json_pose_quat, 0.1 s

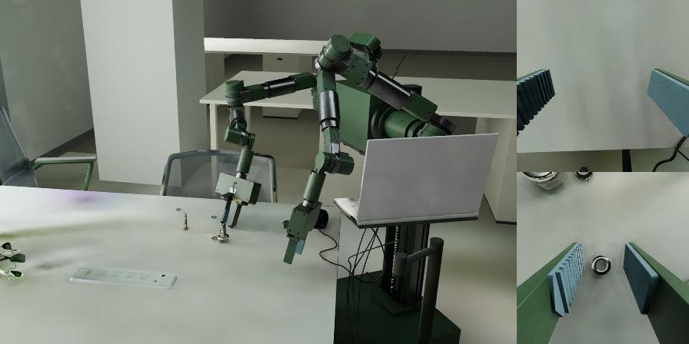R 540 36 27, 35 20 -91, 50 -87 0, 36. L 460 402 70, 27 -1 -96, -65 -74 -18, 86. Camera 1033 1675 827, -32 -88 -34, -94 34 0
{"right": {"position": [0.540, 0.036, 0.027], "rotation": [0.053, -0.945, -0.253, -0.200], "gripper": 0.036}, "left": {"position": [0.460, 0.402, 0.070], "rotation": [0.045, -0.923, 0.361, -0.130], "gripper": 0.086}}

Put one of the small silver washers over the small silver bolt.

{"right": {"position": [0.539, 0.038, 0.025], "rotation": [0.051, -0.945, -0.255, -0.200]}}
